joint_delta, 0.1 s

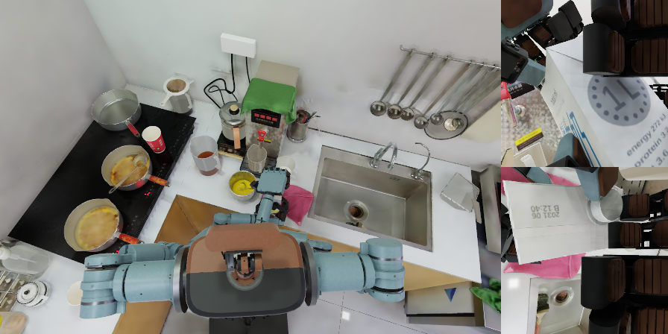R joints 118 -113 11 55 -66 -95 -106, 429 -138 202, 2 -26 -97, -74 64 -19, 11, tips -72 -81 100, -73 -110 110, -45 -104 99, -14 -82 62, 5 -92 53. L joints -104 -116 -80 27 -71 -49 69, 384 -151 125, 91 -16 38, -18 -98 0, 48, tips -69 71 109, -80 135 114, -53 135 111, -12 83 62, 8 92 53. Camera -99 -3 1329, 48 -3 -88, -5 -100 1

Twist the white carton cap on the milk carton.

R485571504619505568459498t500500500i500500500m500500500r500500499l500500500 L503502503506502503493452t500500500i500500500m500500500r500500500l500500499
